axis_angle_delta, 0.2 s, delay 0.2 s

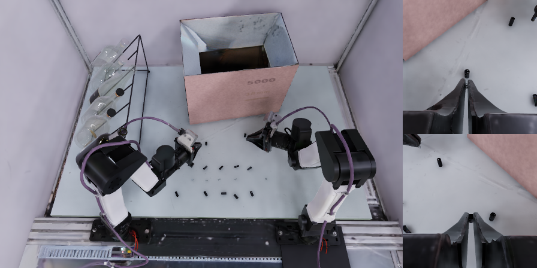R 329 -137 65, 41 89 -18, 91 -42 -1, 7. L 301 52 61, 76 -63 -17, -64 -77 0, 3. Camera -183 9 954, 51 3 -86, 2 -100 -3

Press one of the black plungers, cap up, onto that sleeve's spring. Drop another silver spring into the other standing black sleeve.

right position: 1.3 0.0 -0.1; rotation: -0.06 0.65 -0.76 0.5; gripper: 0.0
left position: 1.2 -1.0 0.1; rotation: 0.52 -0.22 -0.82 0.2; gripper: 0.1
